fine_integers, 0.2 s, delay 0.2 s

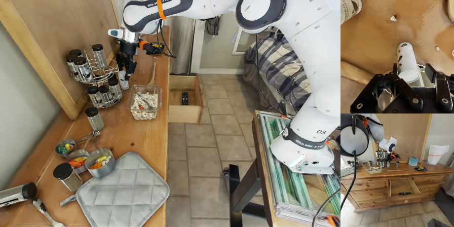R 786 -146 72, 19 31 -93, -83 55 1, 61. Camera 387 509 507, 17 -71 -69, -97 -24 0
78628,-14593,7156,-13249,24732,2702,6133

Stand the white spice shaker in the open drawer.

79783,-14219,5560,-13118,24647,2574,2162
